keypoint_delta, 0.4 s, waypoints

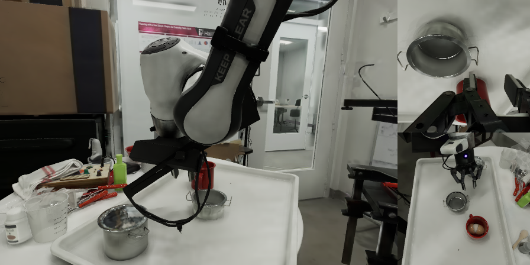R -37 218 554, 8 87 49, -96 -7 28, 40. Camera 331, 0 18 98, 100 -1 0

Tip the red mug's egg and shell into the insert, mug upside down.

R538521531506466551493474533
